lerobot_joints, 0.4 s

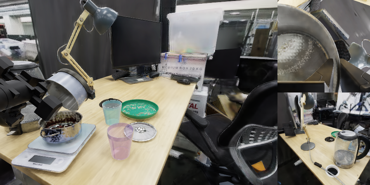R joints -3 83 8 70 -22 -142, 341 47 188, 94 32 -7, -21 75 63, 4. Camera 76 -378 316, 86 39 -33, 43 -90 3
{"j1.pos": -2.7, "j2.pos": 82.7, "j3.pos": 8.3, "j4.pos": 70.3, "j5.pos": -21.5, "j6.pos": -142.4, "grip.pos": 4}

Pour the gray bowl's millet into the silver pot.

{"j1.pos": -2.1, "j2.pos": 93.5, "j3.pos": 4.4, "j4.pos": 88.3, "j5.pos": -21.2, "j6.pos": -150.1, "grip.pos": 0}
